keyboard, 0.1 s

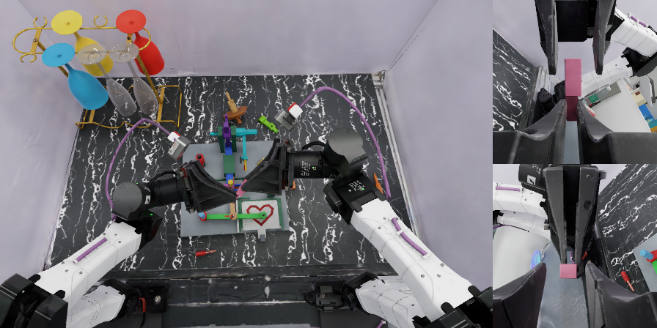R 12 527 172, -100 6 3, 6 80 60, 40. L -26 553 149, 97 -19 16, -6 -81 -59, 12. Camera 839, 1 93 37, 100 -1 0

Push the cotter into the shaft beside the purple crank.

R> f1 x19 L> x12
